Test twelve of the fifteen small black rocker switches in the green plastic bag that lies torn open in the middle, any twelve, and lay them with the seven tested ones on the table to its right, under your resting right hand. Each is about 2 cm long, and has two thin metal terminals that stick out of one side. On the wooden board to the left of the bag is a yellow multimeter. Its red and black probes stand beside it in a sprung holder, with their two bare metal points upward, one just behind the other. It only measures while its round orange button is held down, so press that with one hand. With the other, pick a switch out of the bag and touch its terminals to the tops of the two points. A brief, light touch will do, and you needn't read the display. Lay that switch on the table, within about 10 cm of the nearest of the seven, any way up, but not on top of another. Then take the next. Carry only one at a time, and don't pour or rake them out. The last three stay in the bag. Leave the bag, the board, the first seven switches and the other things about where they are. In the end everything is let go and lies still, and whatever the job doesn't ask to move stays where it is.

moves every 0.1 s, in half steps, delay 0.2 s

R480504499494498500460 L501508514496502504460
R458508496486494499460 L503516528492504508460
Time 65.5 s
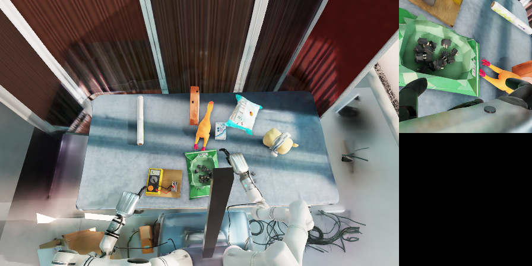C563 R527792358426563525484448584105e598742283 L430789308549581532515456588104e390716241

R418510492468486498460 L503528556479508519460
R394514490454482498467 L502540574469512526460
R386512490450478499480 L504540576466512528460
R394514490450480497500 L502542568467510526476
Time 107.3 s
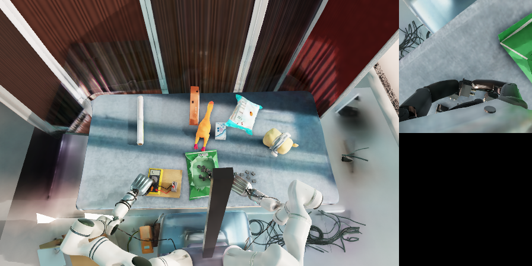C563 R547819327503600503415501553015e595714298 L431816327527596499533491594000e397716265

R498510500
hold
hold
hold
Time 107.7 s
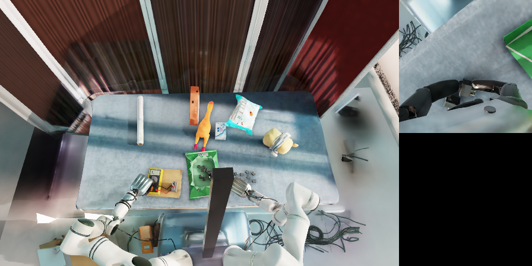C563 R547823327502600503415500553015e594719297 L431816327527596499533491594000e397716265

R500502498500500500521
R500500498500500500521
R498478500500500500515
R498452502500500500505
R465432522498492494500
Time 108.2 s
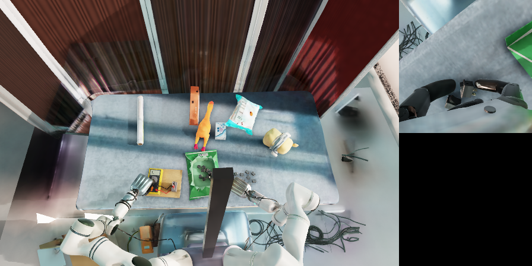C563 R547822327503600502415501553026e594718297 L431816327527596499533491594000e397716265

R430426534493484486500
R389442548491478481500
R375468553489474477500
R375482549489474477500
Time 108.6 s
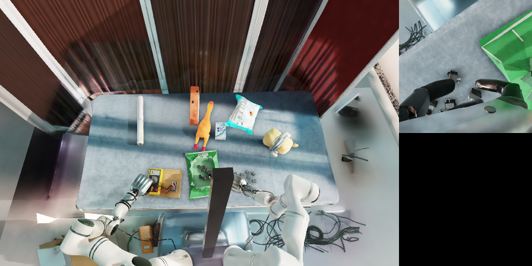C563 R538811330509600498412509547027e586704302 L431816327527596499533491594000e397716265

R386484544491476479500
R410498531495480484500
R431510526499482486500
R463524512498490492500
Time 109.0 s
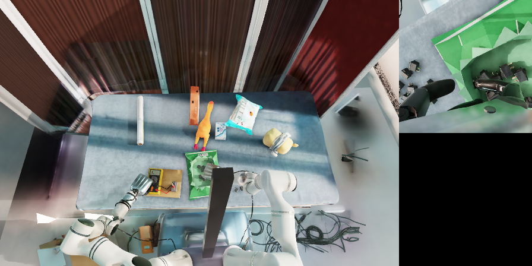C563 R514808340523597491409525533027e566695305 L431816327527596499533491594000e397716265

R482524507504490496500
R496518498
R498506500
hold
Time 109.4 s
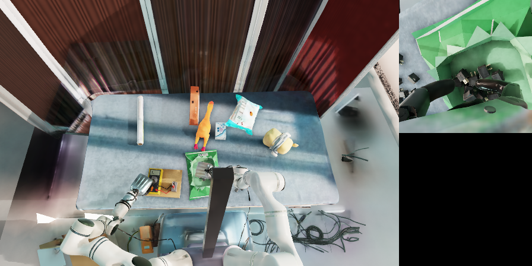C563 R507811342528596492408530527027e558699306 L431816327527596499533491594000e397716265

hold
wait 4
R500512500
R500524500
R502530498
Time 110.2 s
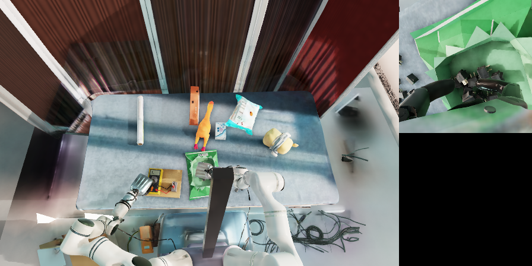C563 R507812343528596493408529526027e558700306 L431816327527596499533491594000e397716265

R502528498
R502520498
R502514498
R500506502
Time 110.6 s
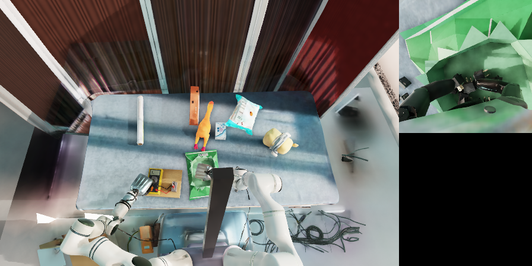C563 R507817342528596493408529526027e558705306 L431816327527596499533491594000e397716265

R502504500
R504504498
R504504498
R504504498
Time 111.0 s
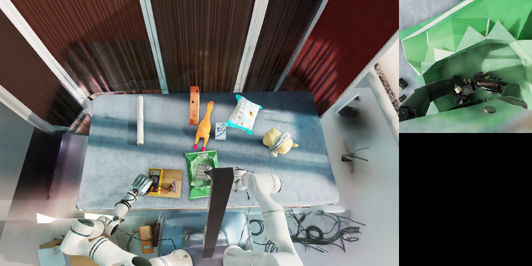C563 R507818343528596493408529526028e558706306 L431816327527596499533491594000e397716265

R504504498
R504504498
R504504498
R503504488
R501504478
R499504472496504500500
R501504472496504500500
R503504482
R503502490
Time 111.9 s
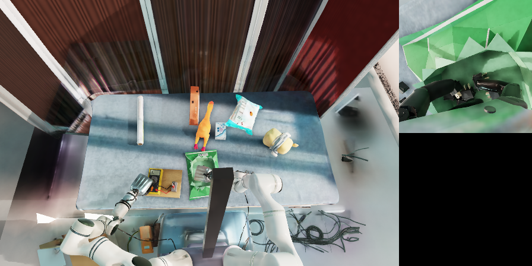C563 R506818340528596494408529526028e558705306 L431816327527596499533491594000e397716265

R502490494496502504500
R500478496496500508500
R494480508493500524500
R485488511492498538500
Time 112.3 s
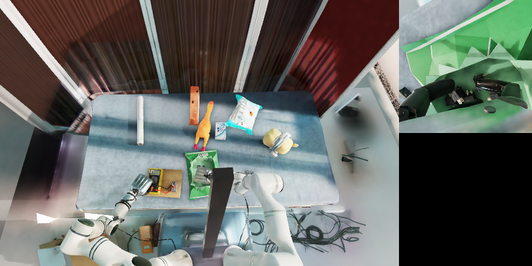C563 R506817338526596491408528526028e560705306 L431816327527596499533491594000e397716265

R491500510494496534500
R490506501492496530500
R490506503495498520500
R494506502497498512500
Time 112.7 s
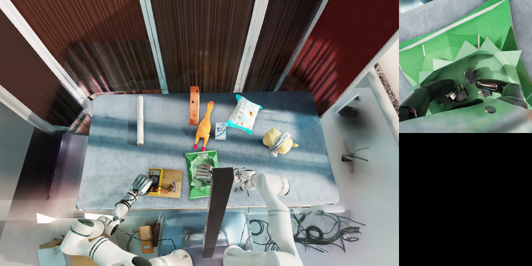C563 R503815340504599485404508525028e566711306 L431816327527596499533491594000e397716265

R494502500500500506500
hold
hold
hold
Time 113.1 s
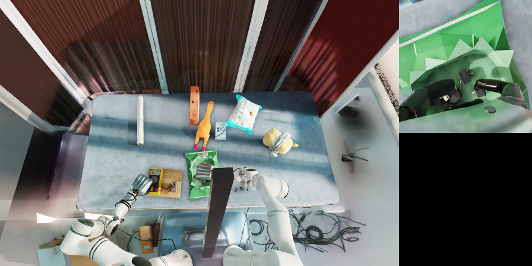C563 R502816340497599484403501524028e567717305 L431816327527596499533491594000e397716265

hold
R502518504498500502492
R502536504500500502492
R504540496
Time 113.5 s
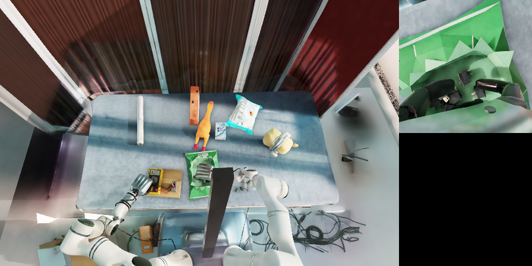C563 R502816341496599483403500525028e567718305 L431816327527596499533491594000e397716265

R500530492
R500514498
R500506498
hold
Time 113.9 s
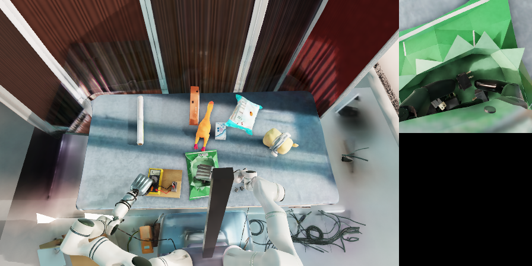C563 R502822341495599484403500525025e566724304 L431816327527596499533491594000e397716265

hold
hold
hold
R500502498498500498477
R500500498498500498477
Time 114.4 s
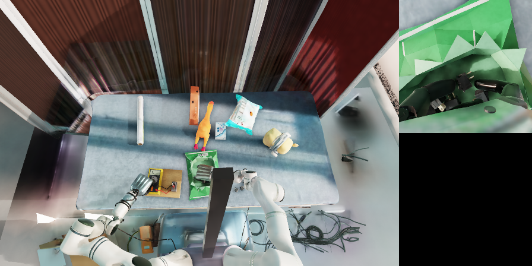C563 R502822341495599484403500525025e566725303 L431816327527596499533491594000e397716265

R500500500500498500487
R502500502500500500487
R500478500500500500487
R498456498
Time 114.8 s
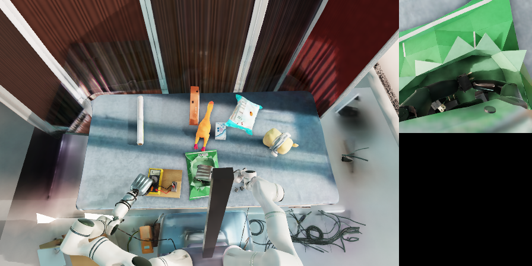C563 R502822341496598483403500524016e565724304 L431816327527596499533491594000e397716265

R466424500500504500490
R438410495500508496490
R403410485498512496490
R391422484498514496490
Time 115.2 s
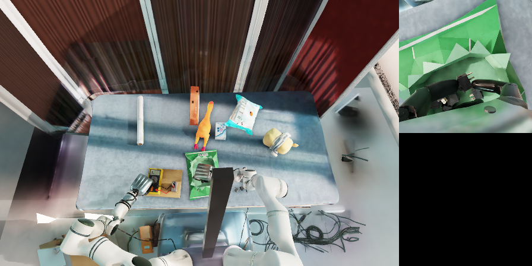C563 R499813339498599483403502525017e565714306 L431816327527596499533491594000e397716265

R391436478496512496490
R401442481496512498490
R421454484496510498490
R433462486496508500490
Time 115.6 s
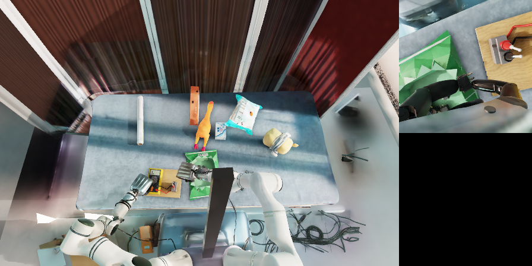C563 R478799335500599484406506532017e556701305 L431816327527596499533491594000e397716265

R456480494
R468490494500502498490
R486500497
R492498502
